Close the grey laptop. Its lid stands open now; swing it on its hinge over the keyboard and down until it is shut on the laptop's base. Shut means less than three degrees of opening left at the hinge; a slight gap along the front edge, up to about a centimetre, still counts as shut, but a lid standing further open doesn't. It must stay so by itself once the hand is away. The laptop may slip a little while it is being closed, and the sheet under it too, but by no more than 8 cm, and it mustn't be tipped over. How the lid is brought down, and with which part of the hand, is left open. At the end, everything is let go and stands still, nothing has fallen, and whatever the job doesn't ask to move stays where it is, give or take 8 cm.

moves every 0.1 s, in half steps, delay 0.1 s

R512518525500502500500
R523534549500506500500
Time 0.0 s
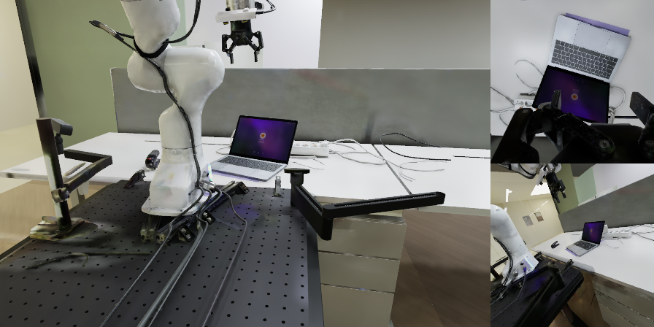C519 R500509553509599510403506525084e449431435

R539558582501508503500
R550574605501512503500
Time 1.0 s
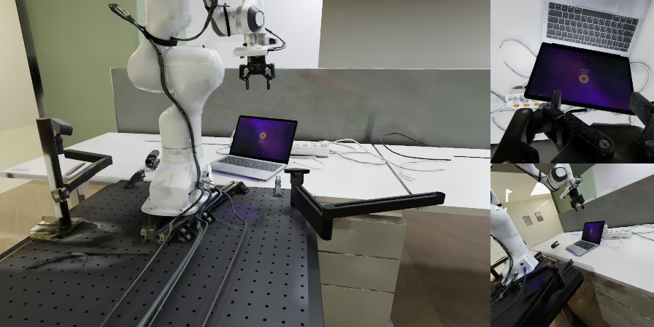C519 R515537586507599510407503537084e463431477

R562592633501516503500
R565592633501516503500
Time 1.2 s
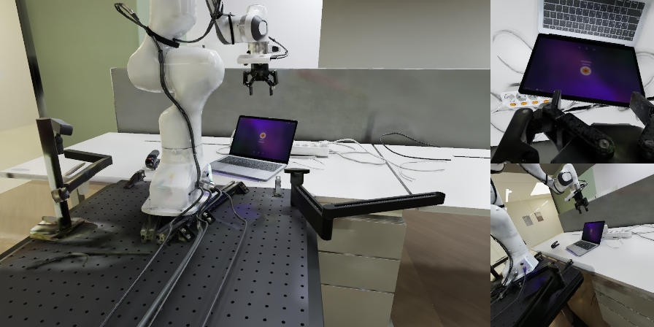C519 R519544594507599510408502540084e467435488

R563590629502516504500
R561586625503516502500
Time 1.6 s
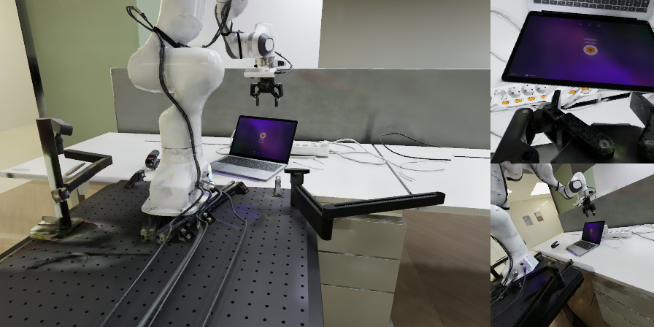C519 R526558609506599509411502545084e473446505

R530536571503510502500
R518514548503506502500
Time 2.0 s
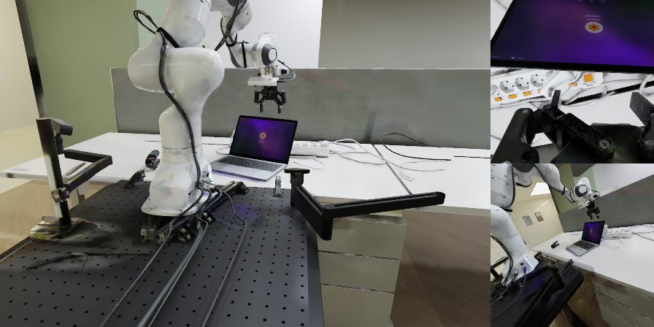C519 R531565618507599509412502548084e476454513

R502488511
R501492510
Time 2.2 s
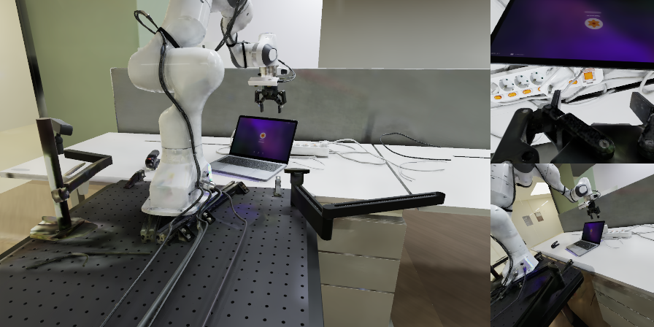C519 R531564619507599510413501548084e476454514

R498494506
hold
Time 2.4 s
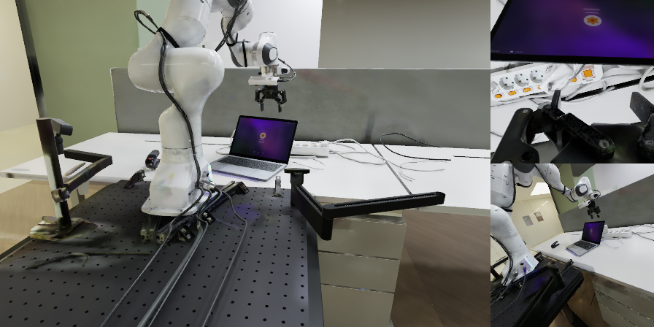C519 R531564620507599511413500549084e476454514

hold
hold
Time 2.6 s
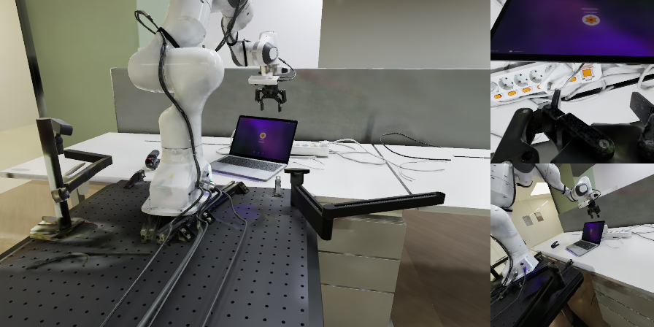C519 R531563620506599511413500550084e477455514

hold
hold
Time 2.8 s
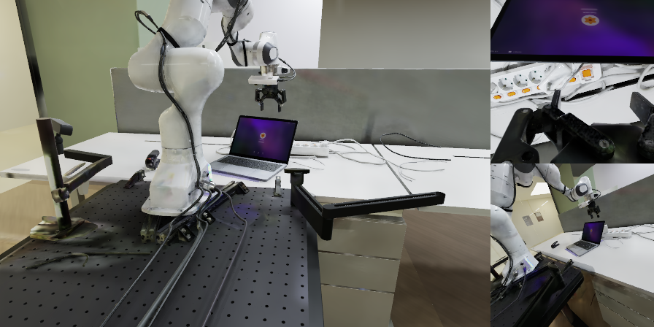C519 R531564620506599510413500550084e477455514

hold
hold
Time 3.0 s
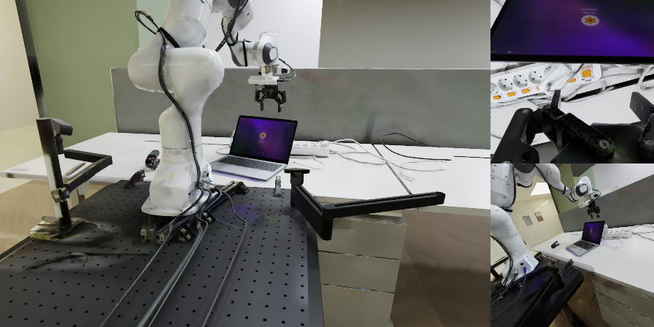C519 R531564620506599510413500550084e477455514

hold
R503522499
R503544502
R501564496
R497574493
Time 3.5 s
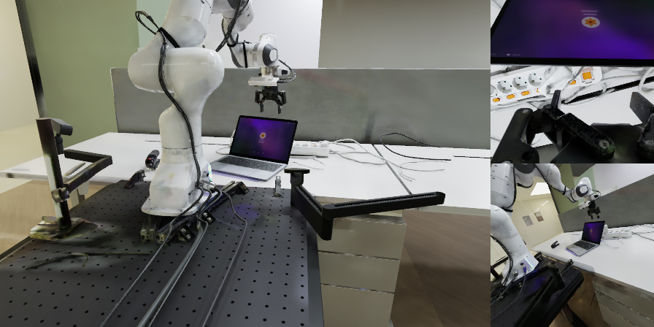C519 R531566619505599509413500550084e477456515

R488554478
R479530459
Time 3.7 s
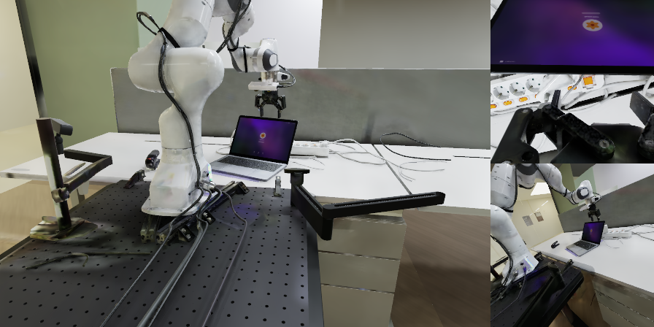C519 R531572619505600508413500550084e478458516

R464494435
R453464416
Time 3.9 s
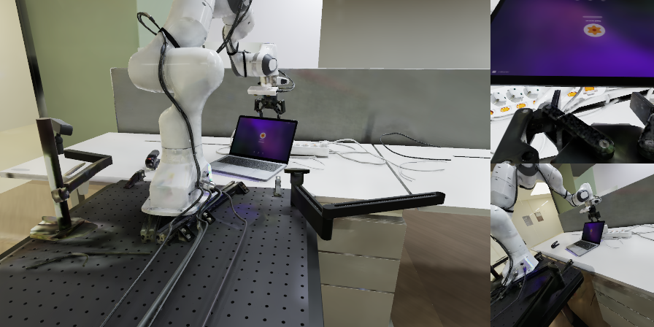C519 R530576617505600508414500550084e478458516

R436446387
R421438366
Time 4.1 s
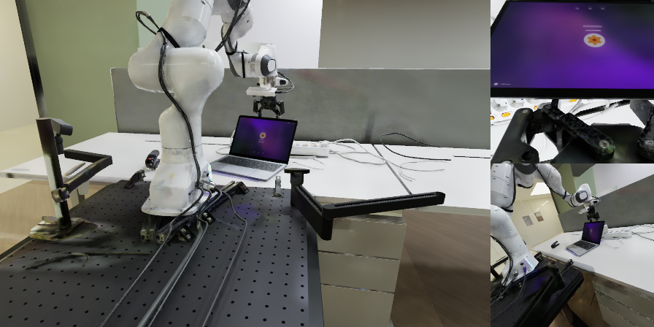C519 R527574613505599510414500550084e476453513

R409452341
R402466326
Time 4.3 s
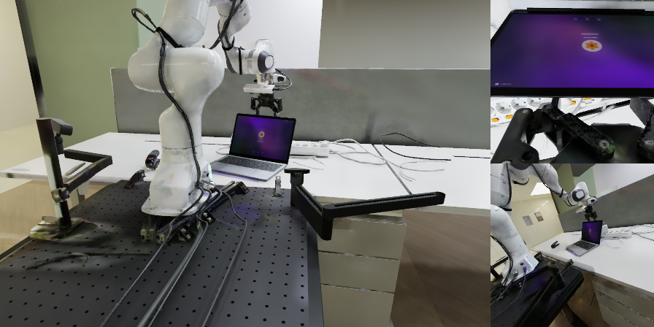C519 R524571608505599510414499550084e474449509

R400488318
R403506317
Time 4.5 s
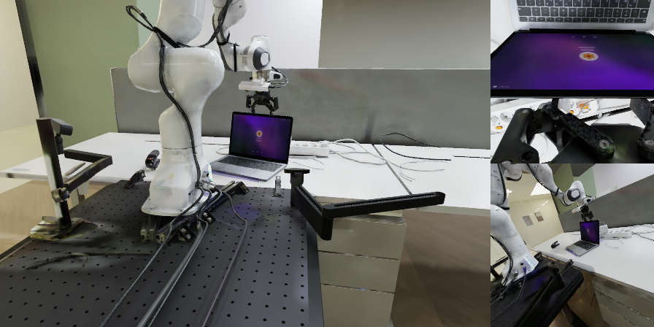C519 R518568599504599511413498550084e471443502

R408528321
R413542328
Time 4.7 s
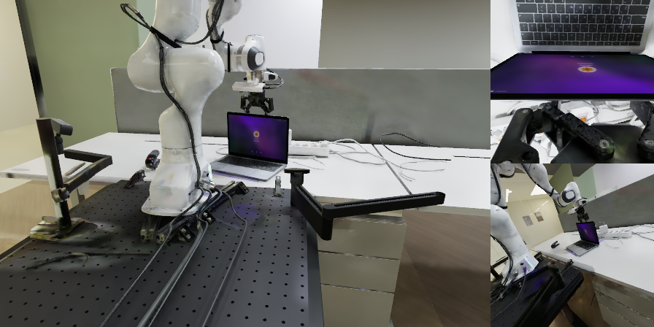C519 R511570586504599510414499550084e468437493

R419560337
R424572348
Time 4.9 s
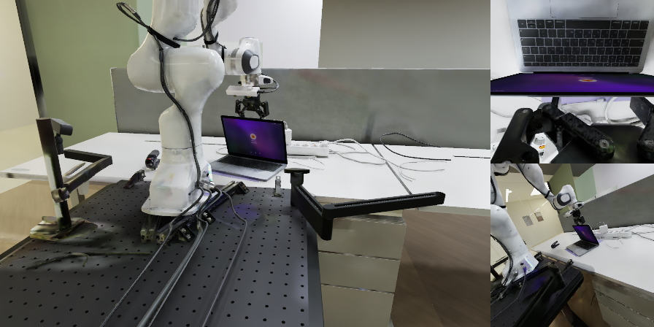C519 R506574576504599509414499550084e466435489

R431584365
R438592381
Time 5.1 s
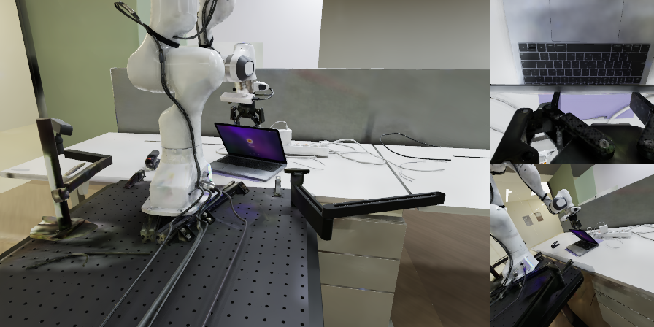C519 R502579569504599509414499551084e465434488

R447596402
R456600422
